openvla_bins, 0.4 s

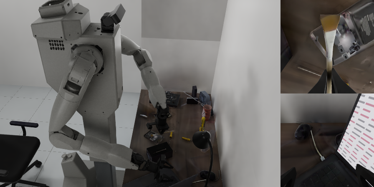R 175 452 1498, 93 35 11, -11 56 -82, 89. L 145 272 1831, -1 80 59, -28 -57 77, 7. Base. Camera 1334, 0 -83 -56

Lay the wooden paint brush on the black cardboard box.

128 128 128 128 128 128 252 117 142 94 128 121 123 8 128 128 128
